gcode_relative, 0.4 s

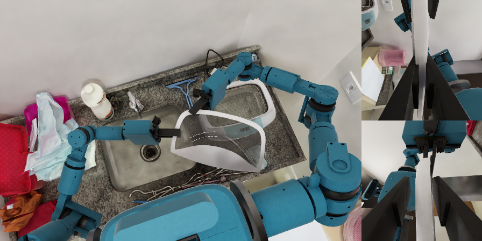R 342 -165 331, -52 84 14, -17 6 -98, 27. L 297 -92 328, -34 -93 14, 6 13 99, 6. Camera 58 -28 1241, 29 -9 -95, -31 -95 0

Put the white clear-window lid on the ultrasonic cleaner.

T1 G91 G1 X35.3 Y-27.2 Z6.6 A-0.9 B-1.4 C-1.3 S41.6
T2 G91 G1 X0.3 Y0.3 Z0.1 A0.1 B0.0 C0.0 S0.0
